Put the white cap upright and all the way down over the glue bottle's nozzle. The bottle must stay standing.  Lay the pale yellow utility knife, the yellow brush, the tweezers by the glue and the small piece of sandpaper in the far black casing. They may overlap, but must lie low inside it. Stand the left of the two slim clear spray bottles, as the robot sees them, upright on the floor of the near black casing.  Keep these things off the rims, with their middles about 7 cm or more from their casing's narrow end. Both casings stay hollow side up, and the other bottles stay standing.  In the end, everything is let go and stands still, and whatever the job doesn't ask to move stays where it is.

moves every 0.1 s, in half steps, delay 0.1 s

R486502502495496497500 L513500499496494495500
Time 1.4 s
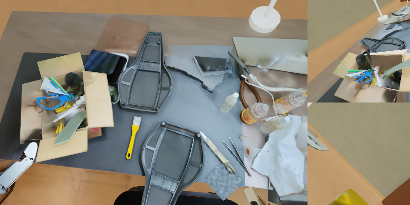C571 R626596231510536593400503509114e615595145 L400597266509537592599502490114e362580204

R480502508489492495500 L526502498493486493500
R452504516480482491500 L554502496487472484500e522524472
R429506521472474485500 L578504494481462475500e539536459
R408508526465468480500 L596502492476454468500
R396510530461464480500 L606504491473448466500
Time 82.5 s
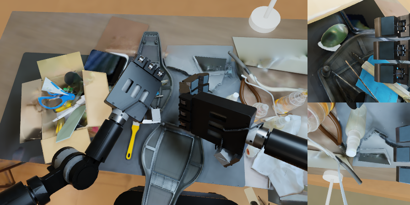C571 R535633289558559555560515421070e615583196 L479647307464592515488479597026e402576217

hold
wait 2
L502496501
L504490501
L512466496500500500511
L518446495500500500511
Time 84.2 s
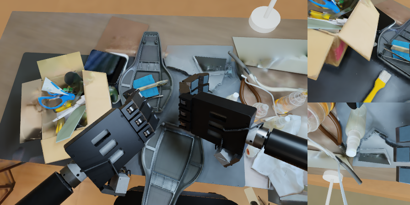C571 R535633289558559555560515421070e615583196 L465631266452585521524490597110e364575208

L445546442493516510500
L454542478498508506500
L471530497499504504500
L483520507
L493510503
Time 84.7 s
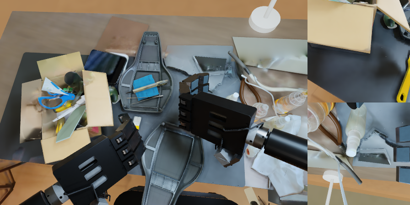C571 R535633289558559555560515421070e615583196 L454641256449583523535496594114e353573201

hold
hold
hold
L498506503
L495512504
L495518504
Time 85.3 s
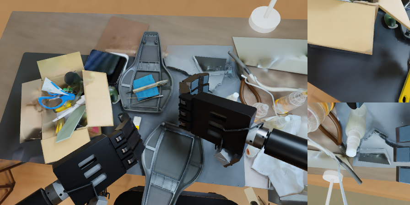C571 R535633289558559555560515421070e615583196 L453642257449583523535495594114e353574199

L497522505
L496516492
L494506484
L491504471
L489502460
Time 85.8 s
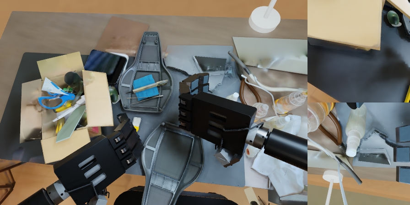C571 R535633289558559555560515421070e615583196 L451645255449583524534494594114e352575194

L487502456
L484502457e481498467
L478500458e477494467
L475502458
L473502462
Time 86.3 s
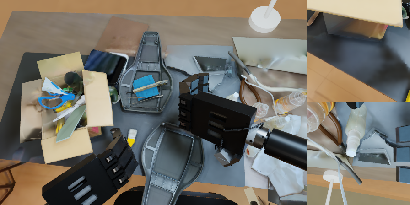C571 R535633289558559555560515421070e615583196 L447645244449583523534494594114e347574188

L472500463
L472502463
L474500464
L480500473
L485502482
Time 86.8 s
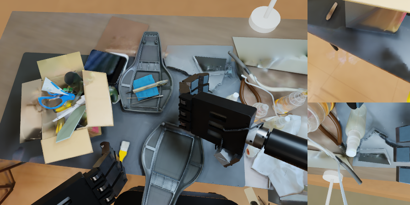C571 R535633289558559555560515421070e615583196 L440645235449583523534494594114e341569185

L491502491
hold
hold
hold
L500498497
L497498493
